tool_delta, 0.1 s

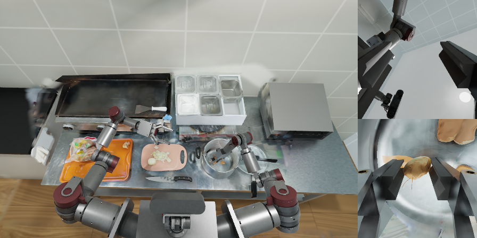R 270 1348 517, -20 98 1, 93 19 33, 31. L -39 916 487, 87 -18 -45, 29 -54 79, 59. Camera 1399, 1 83 55, 100 -1 0

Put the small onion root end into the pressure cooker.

R494498522497498498469 L500500500500500500501
